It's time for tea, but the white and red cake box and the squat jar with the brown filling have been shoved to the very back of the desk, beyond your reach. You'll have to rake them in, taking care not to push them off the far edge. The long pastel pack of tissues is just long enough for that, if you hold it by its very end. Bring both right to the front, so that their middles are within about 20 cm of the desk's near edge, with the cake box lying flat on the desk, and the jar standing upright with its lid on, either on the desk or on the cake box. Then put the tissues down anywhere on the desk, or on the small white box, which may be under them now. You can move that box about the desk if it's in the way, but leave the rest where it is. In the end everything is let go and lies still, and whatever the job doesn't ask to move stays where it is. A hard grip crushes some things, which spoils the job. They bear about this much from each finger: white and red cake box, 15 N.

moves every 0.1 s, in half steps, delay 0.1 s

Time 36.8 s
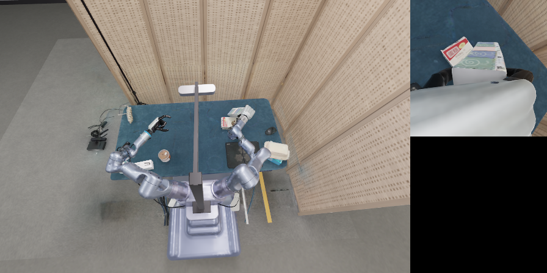C562 R568762437471580552565477572066e580738337 L437750406598484492509504600094e383709326

R481512445505502512490
R481514449505502510490
R488510471504502506490
R489508477502498504490e515498489
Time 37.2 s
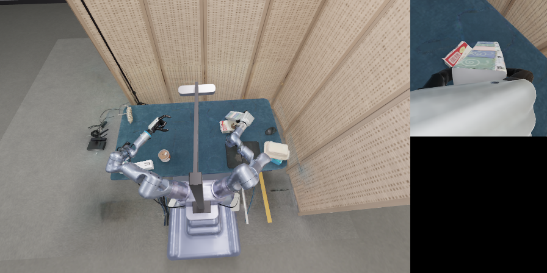C562 R565764427467576556569479569066e580743331 L437750406598484492509504600094e383709326

R488508473504496506490e521496485
R490510473502496506490
R491508479
R491506483502498504490
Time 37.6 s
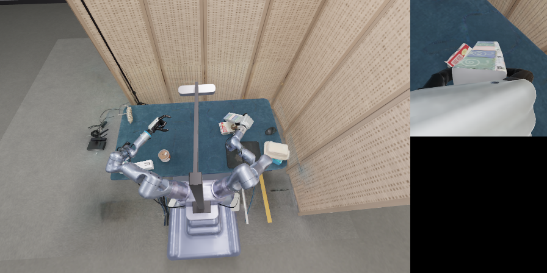C562 R563765422464574557568479570066e582743328 L437750406598484492509504600094e383709326

R491506485
R491506485502498504490
R489506485e510496493
R491508485502498504490e512494495
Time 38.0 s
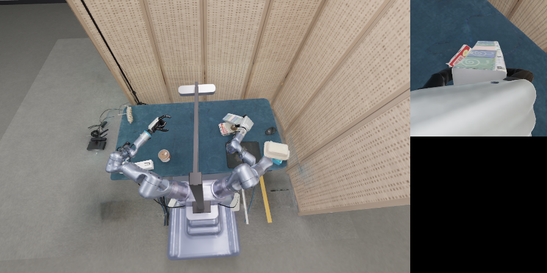C562 R562766419462572558569480570066e583744325 L437750406598484492509504600094e383709326

R492504492
R494504498
R496502500
R496502500
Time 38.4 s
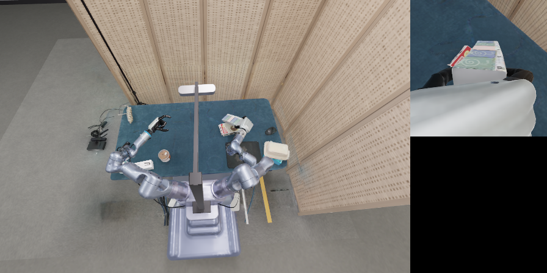C562 R562766418461571559569480570066e584743325 L437750406598484492509504600094e383709326

R496502500
R496502500
R496502502
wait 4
R502486508
R503470514
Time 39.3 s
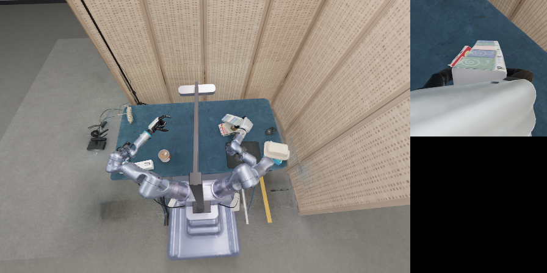C562 R562766418460571558568481571066e584742326 L437750406598484492509504600094e383709326

R511448519
R515434519504502502490
R526450502510510509490
R533476482513516513490
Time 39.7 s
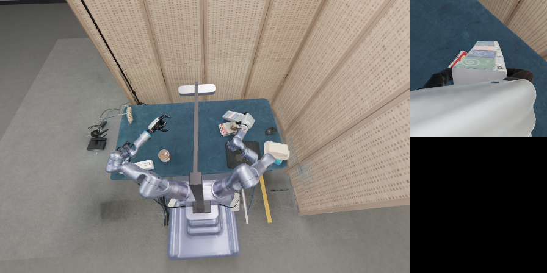C562 R564756421459568561570481569066e585741327 L437750406598484492509504600094e383709326

R546508465515520515490
R549522457519522517490
R532518468511516511490
R530516472512514509490e508508464
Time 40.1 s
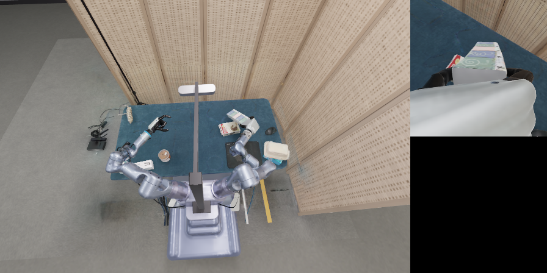C562 R572760413462558572581483556066e586745318 L437750406598484492509504600094e383709326

R540522464517518515490e511508451
R538526466510516509490
R532522470512514509490
R532522470515516511490
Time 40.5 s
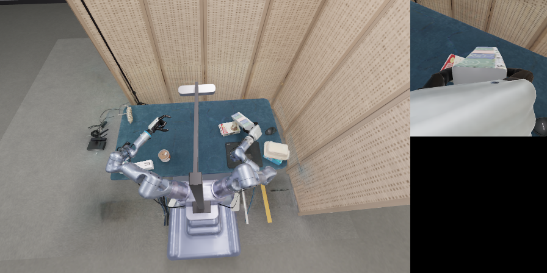C562 R578764408465548581588486546066e587747311 L437750406598484492509504600094e383709326

R536526468510516509490e506500468
R519510483506508504490e514490493
R519508485506506502490
R519510483508508504490
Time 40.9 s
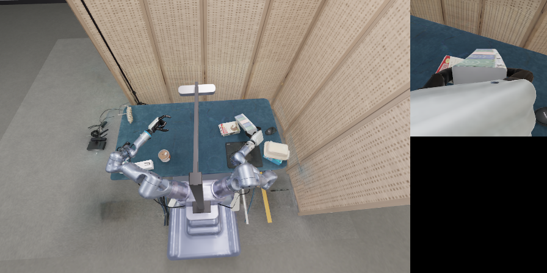C562 R583768403469540586592490538065e587748305 L437750406598484492509504600094e383709326

R519512483506508504490
R515506489506506504490e508494498
R513506491504506502490e512490505
R513506491502504500490
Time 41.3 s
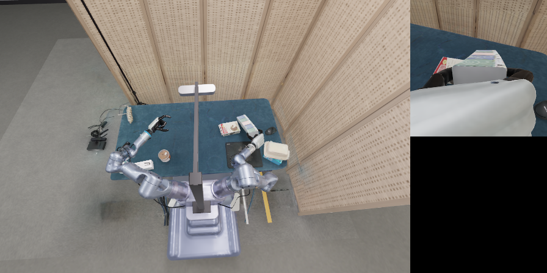C562 R586771400472535590594492532065e587748302 L437750406598484492509504600094e383709326

R510504493504504502490
R513504491504506502490
R510502493504504502490
R506500496e508494504
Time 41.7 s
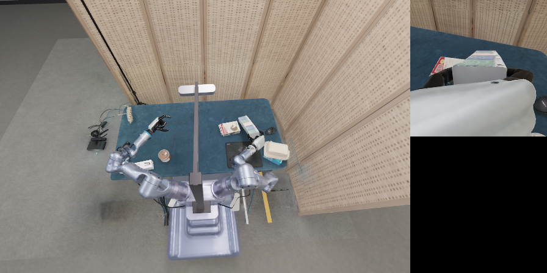C562 R588773398474532591595494530065e588747302 L437750406598484492509504600094e383709326

R504496498e508494508
R502496500
R502496500
R502496500
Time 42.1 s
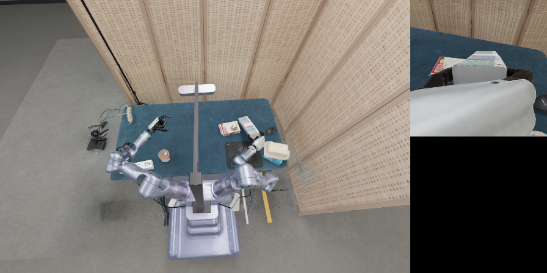C562 R588772398474532591595494529065e588747302 L437750406598484492509504600094e383709326

R502496500
R502496500
R502496502
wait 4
R498520500504502500490
R496540500508502500490
R490558499506500500490
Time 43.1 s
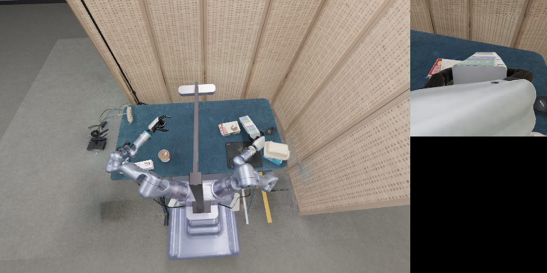C562 R588776398475528593596493528065e587748302 L437750406598484492509504600094e383709326

R492560500508502500490e481512513
R490552499e489508519
R490540499
R480524495
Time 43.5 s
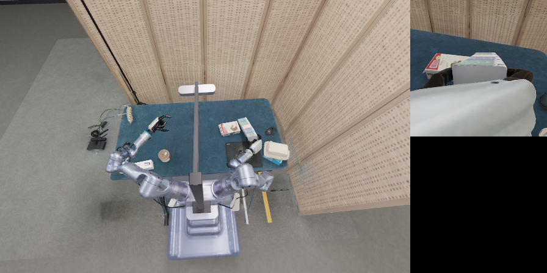C562 R587786398476524594596492526065e583750304 L437750406598484492509504600094e383709326

R468516492
R452506495500492500490e493502522
R444504497498488500490e502496526
R434504500498476500490
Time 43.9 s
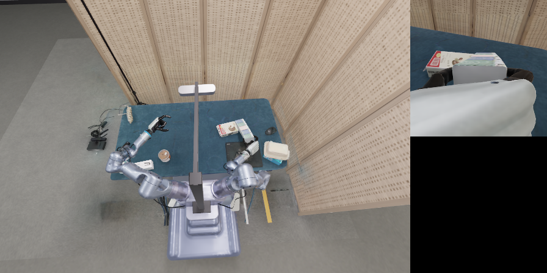C562 R580787397474524593595492529065e582751306 L437750406598484492509504600094e383709326

R428504500500468500490
R448504501498476500490
R448504497498476500490
R438502494500470500490e523480515
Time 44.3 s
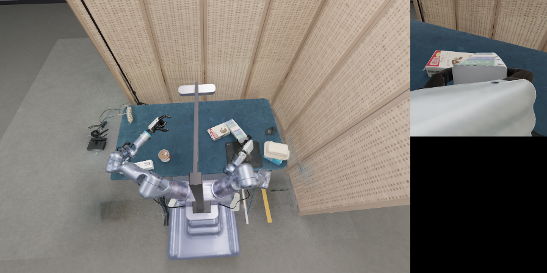C562 R568787397458525587589492546065e584750308 L437750406598484492509504600094e383709326

R442504495500474502490e519482519
R444502491498474500490
R437502484498468500490
R443502487498472500490
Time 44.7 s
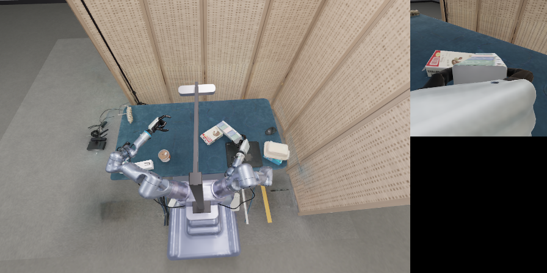C562 R555787395439525575576492564065e588746310 L437750406598484492509504600094e383709326

R445504481498474500490
R439502474500470500490
R445504479500472500490
R449502475500472500490
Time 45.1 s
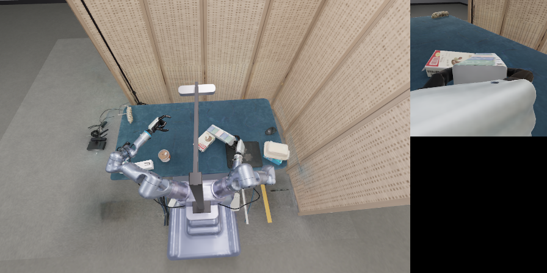C562 R545788392427525564564492576065e591743311 L437750406598484492509504600094e383709326

R444502467500468500490
R450504471498474500490
R454502465498476500490
R450500457500474500490
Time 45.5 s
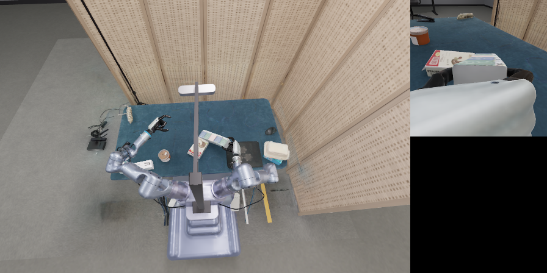C562 R535787385416525548547492588065e594740313 L437750406598484492509504600094e383709326

R458504463498478500490
R474500470498490500490
R482496469500496500490
R493474490
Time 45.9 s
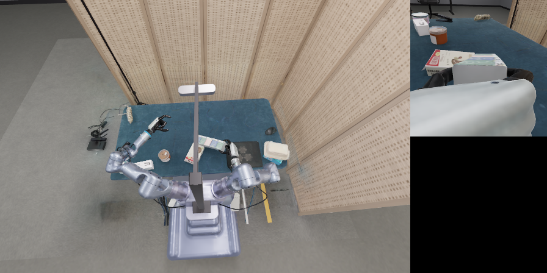C562 R528787378411525539538492592065e595737313 L437750406598484492509504600094e383709326

R507454516
R514440529
R511440525
R505466514
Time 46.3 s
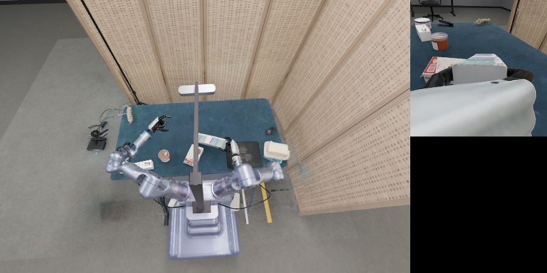C562 R530776382411525538537492592065e598733315 L437750406598484492509504600094e383709326

R504492504
R500504498
hold
hold
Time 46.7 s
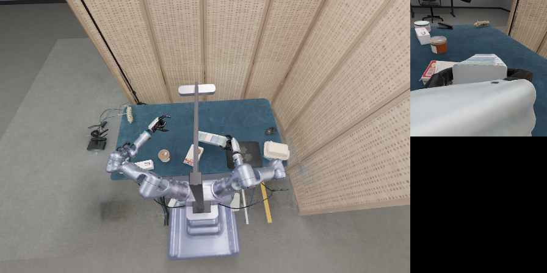C562 R530775383411525538537492592065e598732317 L437750406598484492509504600094e383709326

hold
R481508517498500502490
R462514538498502504490
R451514549498500506490
R451516549498500508490
R453516551500502506490
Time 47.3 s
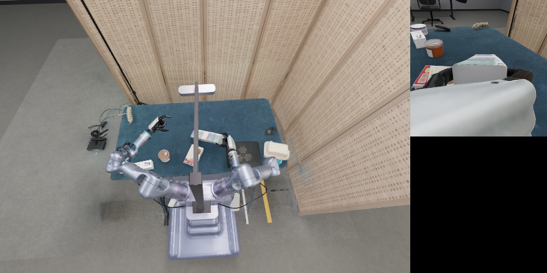C562 R522778392410522538538495592065e593736322 L437750406598484492509504600094e383709326

R468512532
R468510532498500504490
R459516546498502506490
R449516551498502508490
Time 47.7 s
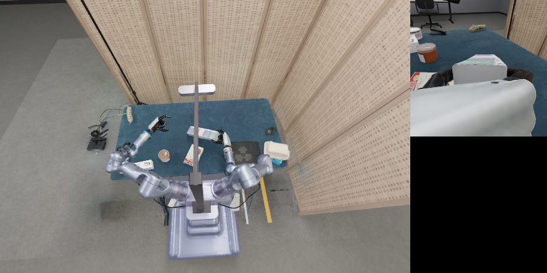C562 R514780400410519539539497592065e586740327 L437750406598484492509504600094e383709326

R464512534
R470522532
R466536538500500504490
R470530528
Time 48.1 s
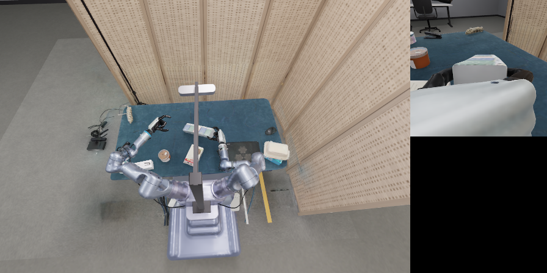C562 R506786408410517540540499592065e578744331 L437750406598484492509504600094e383709326

R491542512496500496490
R508562504495502490490
R506544500494500492490e483500511
R508544492493498484490e491492518
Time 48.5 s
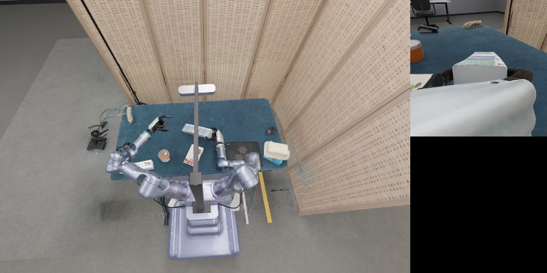C562 R506794410411521540540500591065e573746332 L437750406598484492509504600094e383709326

R519558489490500473490
R519550491489502479490
R515548491489500479490
R517562489486500471490
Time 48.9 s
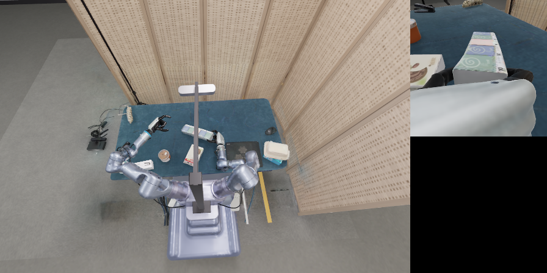C562 R509804408416538537540499592065e571745335 L437750406598484492509504600094e383709326

R510546493489500481490
R506538494493500486490e481496515
R510548495491500479490e475498517
R508542494493500486490
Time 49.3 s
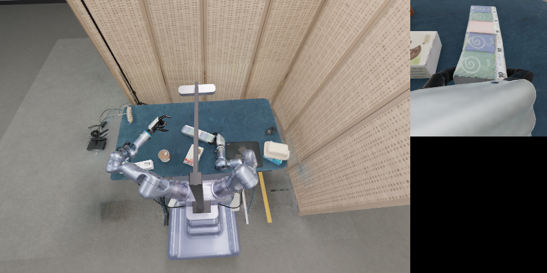C562 R511814407423553534540499591065e568746336 L437750406598484492509504600094e383709326

R504530496496500494490
R502518496498500496540
R500508498498500498540
R500504498498500500527
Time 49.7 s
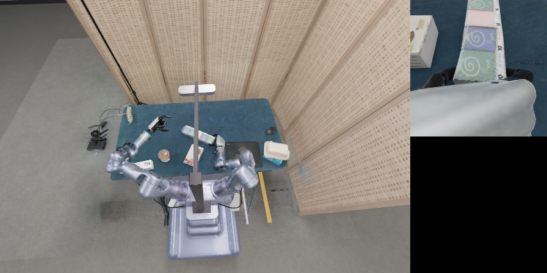C562 R512817406424556534541500591089e565746337 L437750406598484492509504600094e383709326

R502502500498500500507
hold
hold
hold
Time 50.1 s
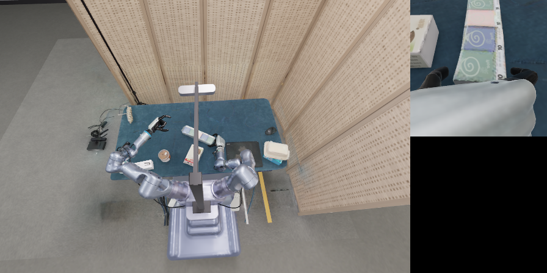C562 R512817406424556533540500591093e566746337 L437750406598484492509504600094e383709326

R516486493
R533470486
R549440483
R549416481e567446514
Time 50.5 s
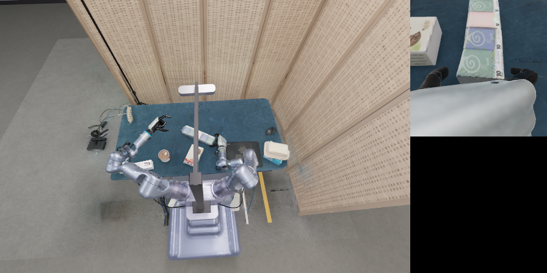C562 R516811404424556533540501592093e573741338 L437750406598484492509504600094e383709326

R545398485e563436516
R539392484
R529406490
R522426493
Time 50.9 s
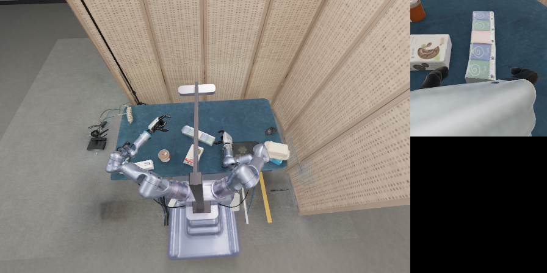C562 R524789401424556533540500592093e584731340 L437750406598484492509504600094e383709326

R512464495
R506490498
R502502498
hold
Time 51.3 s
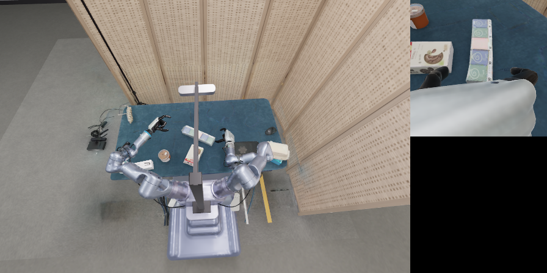C562 R525785400424556533540500592093e587727340 L437750406598484492509504600094e383709326

hold
hold
hold
hold
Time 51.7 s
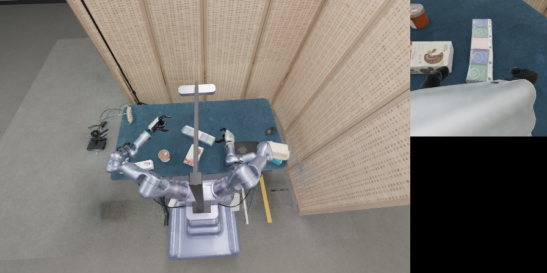C562 R525785400424556533540500592093e587727340 L437750406598484492509504600095e383709326

hold
hold
hold
hold
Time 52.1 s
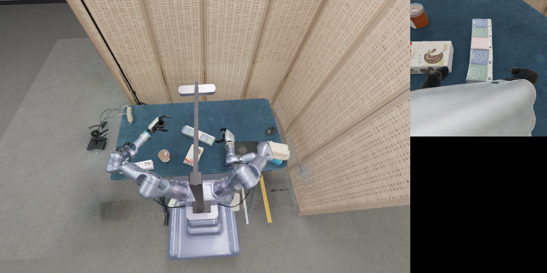C562 R525785400424556533540500591093e587727340 L437750406598484492509504600095e383709326

hold
hold
hold
hold
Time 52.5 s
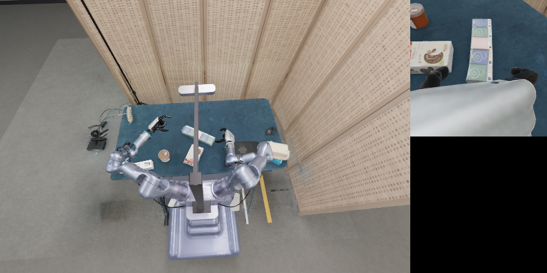C562 R525785400424556533540500591093e587727340 L437750406598484492509504600095e383709326

done
